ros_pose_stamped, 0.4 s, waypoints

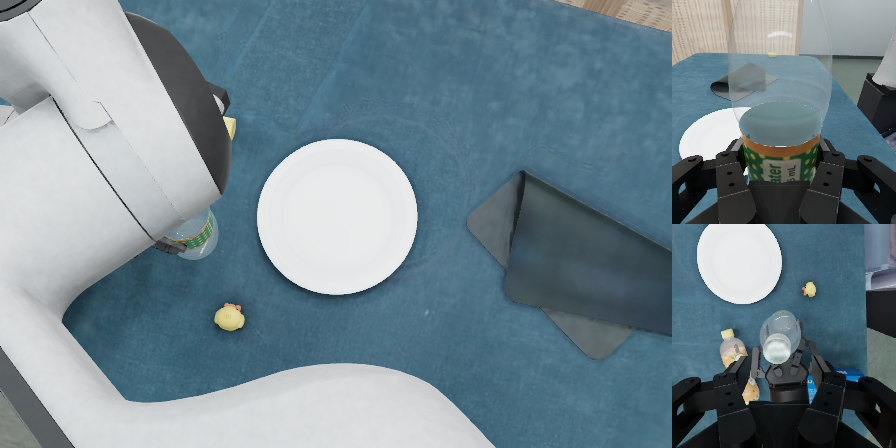R 404 219 318, -1 1 -100, -99 11 1, 56. L 403 222 125, 0 -95 -31, -100 -1 4, 53. Camera 262 -6 992, 21 7 -97, 32 -95 0
right_pose: {position: {x: 0.4040, y: 0.2189, z: 0.3179}, orientation: {x: -0.667, y: 0.745, z: 0.005, w: 0.000}}
right_gripper: {position: 0.0557}
left_pose: {position: {x: 0.4026, y: 0.2222, z: 0.1253}, orientation: {x: 0.582, y: -0.561, z: 0.407, w: 0.425}}
left_gripper: {position: 0.0531}

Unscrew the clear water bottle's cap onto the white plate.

right_pose: {position: {x: 0.4072, y: 0.2229, z: 0.3049}, orientation: {x: -0.665, y: 0.747, z: 0.001, w: 0.002}}
right_gripper: {position: 0.0560}
left_pose: {position: {x: 0.4057, y: 0.2215, z: 0.1219}, orientation: {x: 0.567, y: -0.565, z: 0.421, w: 0.426}}
left_gripper: {position: 0.0139}
